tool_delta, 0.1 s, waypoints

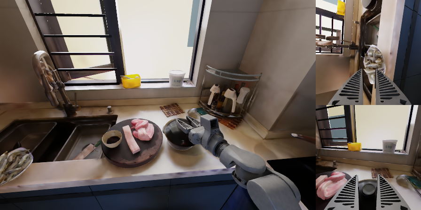R 133 417 506, -38 21 90, 92 0 38, 53. L -624 447 199, -10 46 88, 14 89 -44, 33. Base. Camera 580, 1 54 84, 100 -1 0

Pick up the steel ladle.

R507500499498501500501 L500499500500501500502 B500500500
